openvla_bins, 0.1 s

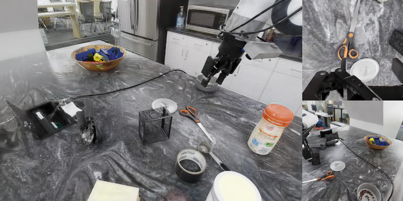R 209 -58 576, -24 76 61, -84 16 -52, 75. Camera 473, 4 -82 -58

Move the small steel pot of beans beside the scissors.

130 124 137 127 134 131 214
